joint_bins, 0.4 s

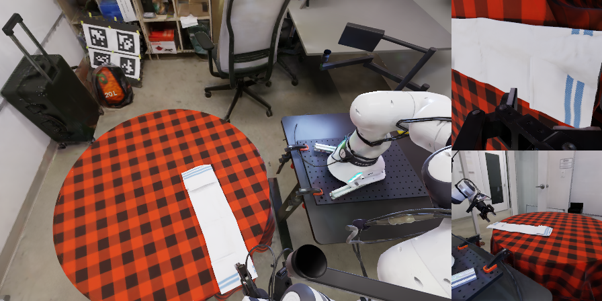R joints 84 58 -40 -99 -2 129 37, 476 357 59, 27 -57 -77, -21 75 -63, 87. Camera 528 390 896, -4 -53 -84, -100 8 0

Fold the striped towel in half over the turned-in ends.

123 142 132 134 132 136 131 255
